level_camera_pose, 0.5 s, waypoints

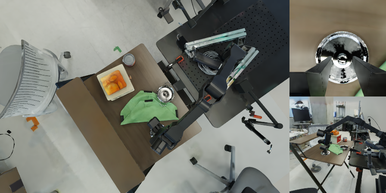R 80 964 -166, -18 97 -15, -65 0 76, 36. Camera 985, 0 100 4, 100 0 0
R520741208482597485435500576036

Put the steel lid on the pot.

R520742208482597485434500576007
